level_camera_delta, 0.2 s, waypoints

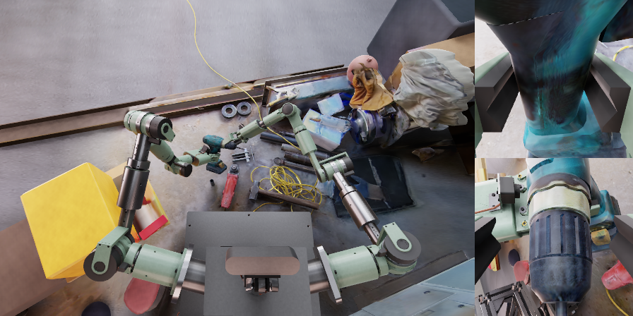R -34 1160 528, -78 58 -22, 53 81 27, 71. L -115 1269 521, 47 75 46, 82 -18 -54, 42. Camera 1491, 1 93 36, 100 -1 0

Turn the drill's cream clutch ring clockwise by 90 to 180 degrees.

R497502499500500499501 L500500500500500500458
